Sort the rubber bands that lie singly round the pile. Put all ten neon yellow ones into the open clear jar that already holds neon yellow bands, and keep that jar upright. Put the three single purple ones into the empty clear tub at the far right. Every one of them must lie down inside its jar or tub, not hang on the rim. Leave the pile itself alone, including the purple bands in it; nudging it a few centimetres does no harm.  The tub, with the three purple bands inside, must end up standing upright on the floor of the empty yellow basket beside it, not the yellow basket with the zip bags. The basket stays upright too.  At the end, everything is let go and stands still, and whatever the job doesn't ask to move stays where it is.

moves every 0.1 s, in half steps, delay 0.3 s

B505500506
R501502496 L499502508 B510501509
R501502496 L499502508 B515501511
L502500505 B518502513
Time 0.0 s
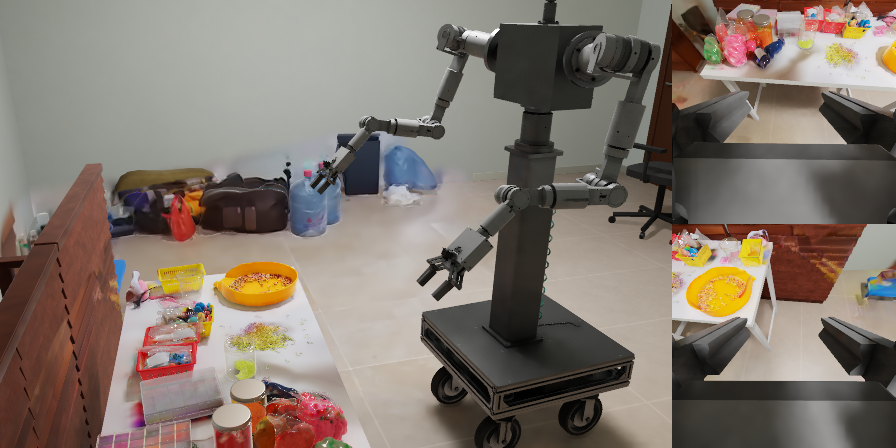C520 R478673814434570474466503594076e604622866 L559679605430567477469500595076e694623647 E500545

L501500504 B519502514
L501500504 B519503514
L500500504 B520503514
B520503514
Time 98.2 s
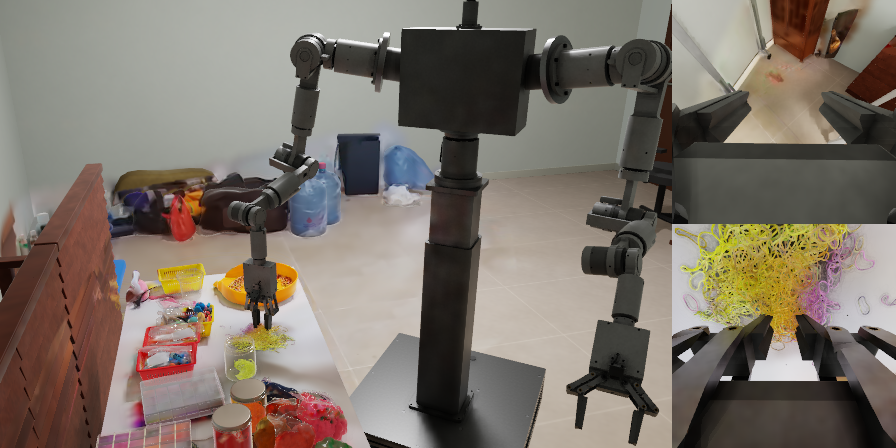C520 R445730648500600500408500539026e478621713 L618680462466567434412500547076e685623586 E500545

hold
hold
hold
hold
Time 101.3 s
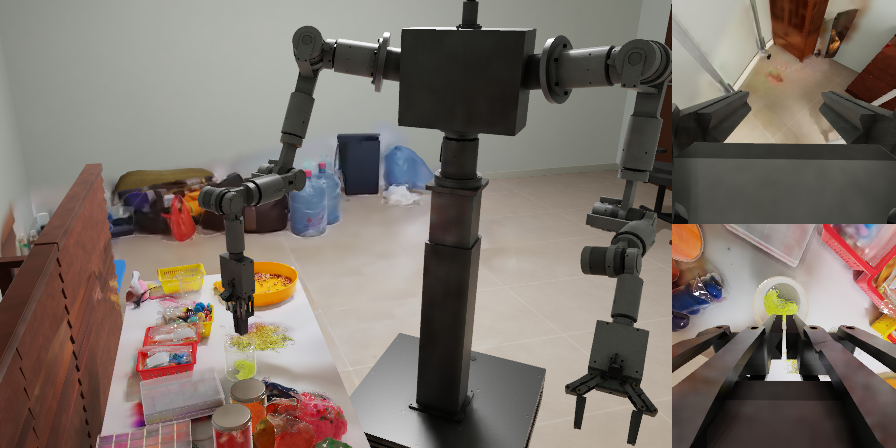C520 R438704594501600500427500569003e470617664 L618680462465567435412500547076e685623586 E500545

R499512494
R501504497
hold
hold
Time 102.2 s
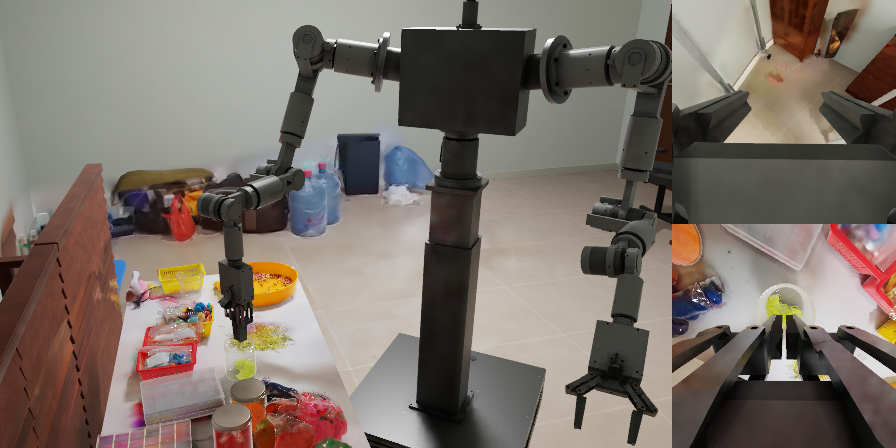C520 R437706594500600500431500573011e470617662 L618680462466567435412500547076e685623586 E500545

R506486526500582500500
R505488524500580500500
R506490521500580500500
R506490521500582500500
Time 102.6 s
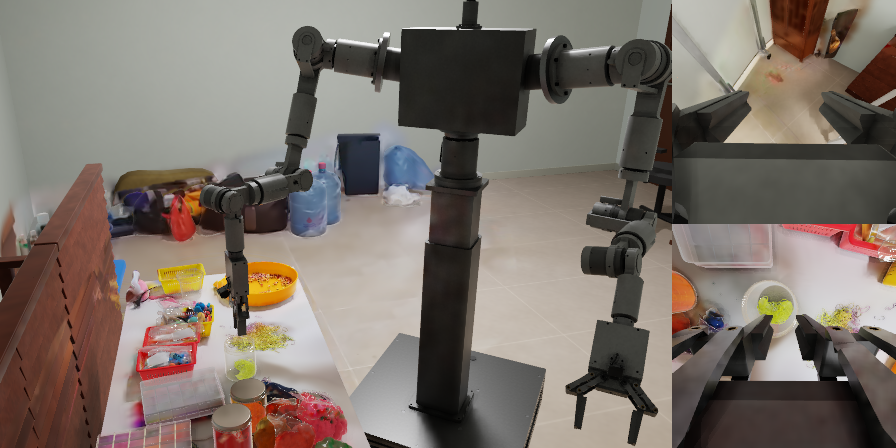C520 R437702600500600499487500599026e478618664 L618680462466567435412500547076e685623586 E500545

R506494521499582498500
R505496520499582498500
R505500520500582500500
R505506520500582500500e521498503
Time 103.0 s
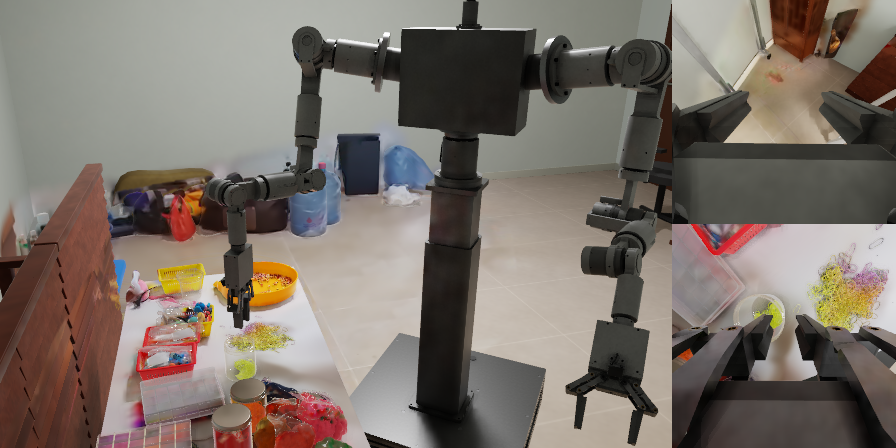C520 R438701606500600500550500586026e487618663 L618680462466567434412500547076e685623586 E500545

R505524520500580500500e513502509
R503540523500578500500
R503570514500544500500
R504596507500510500500
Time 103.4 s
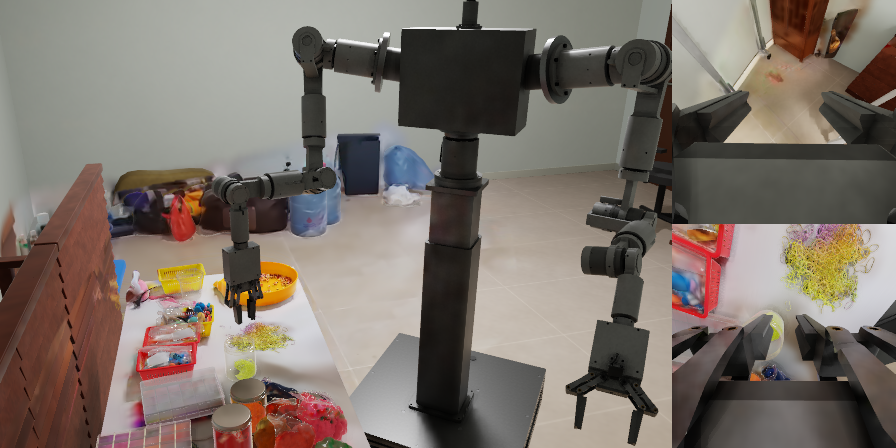C520 R438704609499600499593501538026e492617662 L618680462466567434412500547076e685623586 E500545

R500586504e468510521
R499572503e462510519
R496548502
R498528501
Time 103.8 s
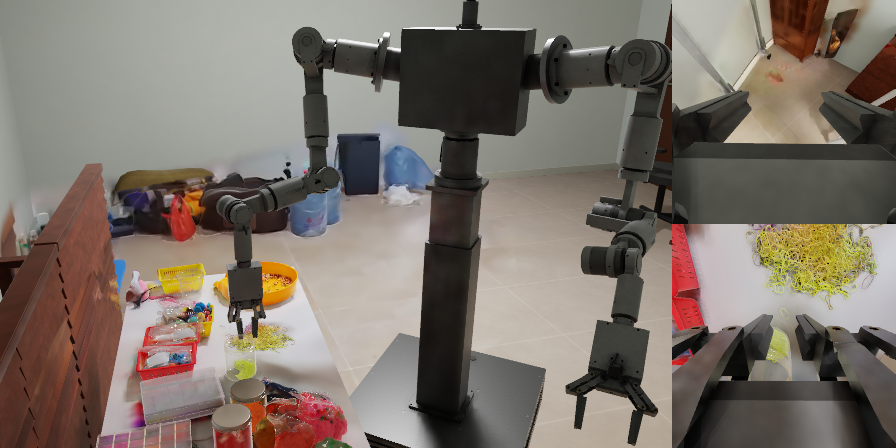C520 R440720611500600499597500526026e492617664 L618680462466567434412500547076e685623586 E500545

R500512500
hold
hold
hold
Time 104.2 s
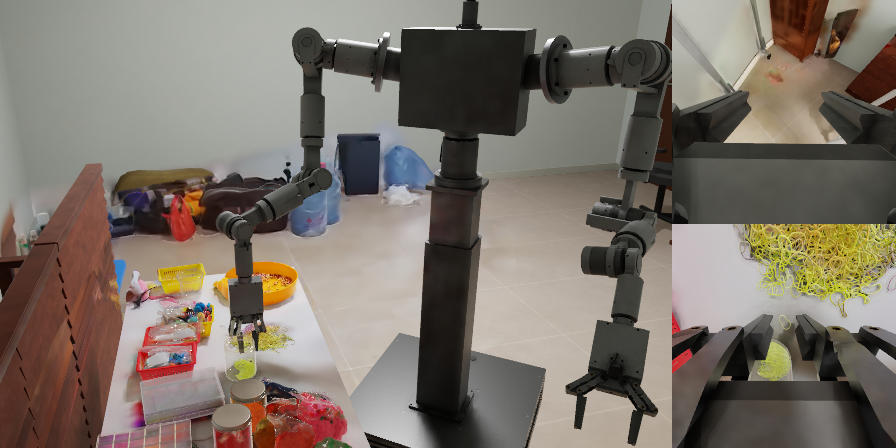C520 R440727612500600500596500526026e489618666 L618680462466567435412500547076e685623586 E500545

R499504498
R499506498
R500506500
R500506500
R498504501e485504510
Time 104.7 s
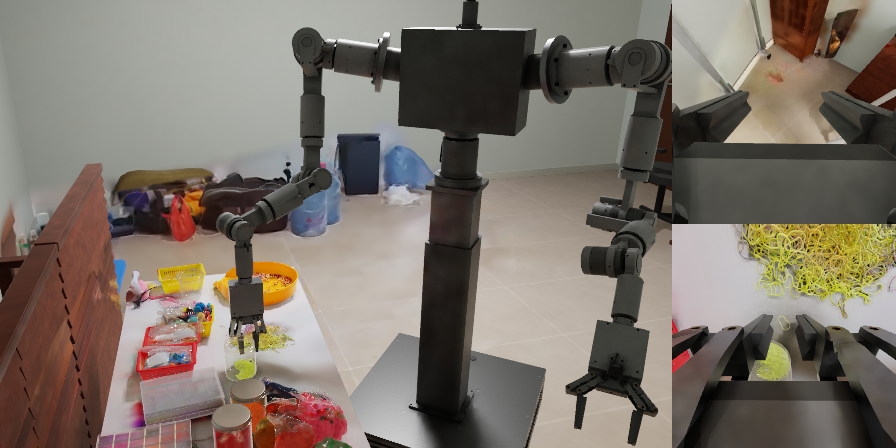C520 R440728612500600500596500526026e488618666 L618680462466567435412500547076e685623586 E500545

R498504501e481504512
R498506501
R501508502
R500508500
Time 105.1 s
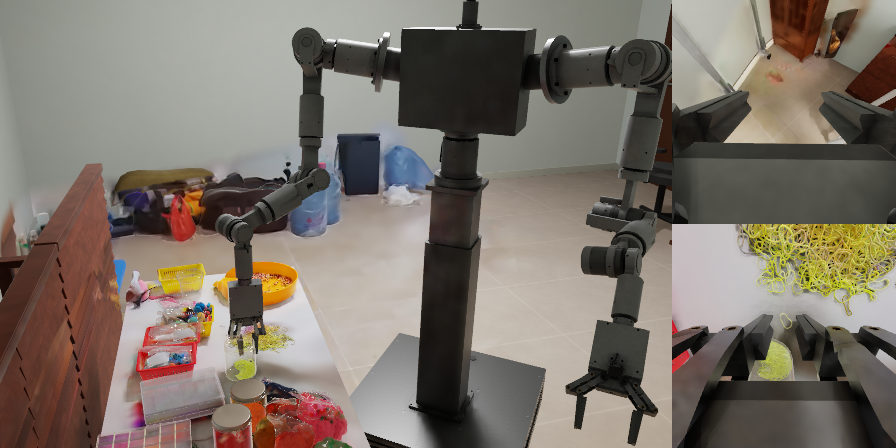C520 R439729611499600499597501526026e486619667 L618680462466567434412500547076e685623586 E500545

R499504498
R499504498
R500506500e486502507
R500506500e484504508
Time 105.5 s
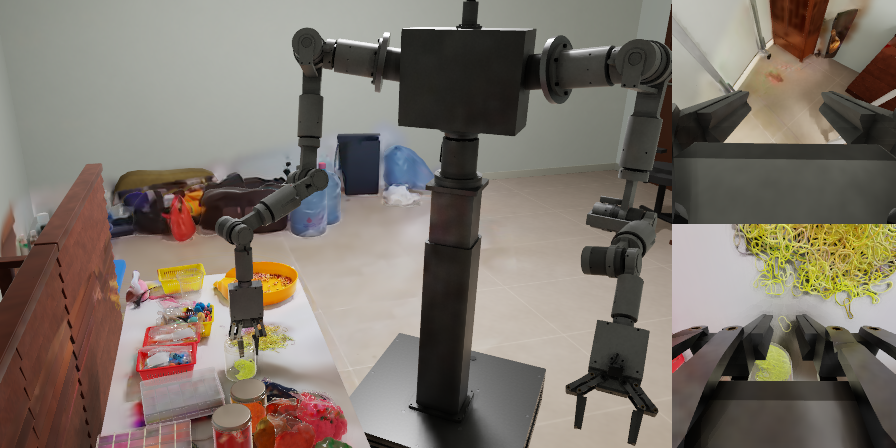C520 R440731612500600500597500526026e485619668 L618680462466567434412500547076e685623586 E500545

R499506498
R501504502
hold
hold
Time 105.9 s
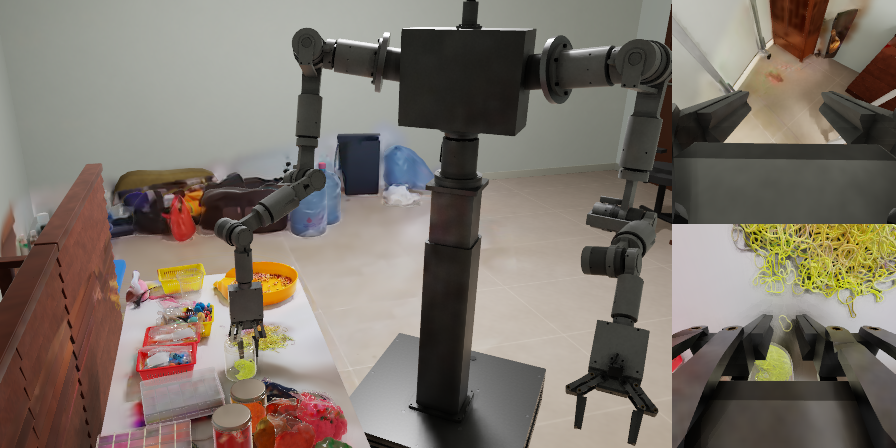C520 R440732611500600499597501526026e484619668 L618680462466567434412500547076e685623586 E500545

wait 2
R500506496
R503510492
R501508497
R499504498
hold
